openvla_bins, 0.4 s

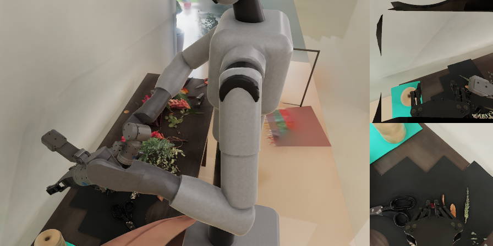R -276 246 996, -45 84 29, -55 -52 65, 11. L -354 161 789, -70 23 68, 48 -55 68, 72. Camera 848, 0 -78 -62

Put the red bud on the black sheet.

128 135 133 128 128 128 24 128 128 128 128 128 128 255
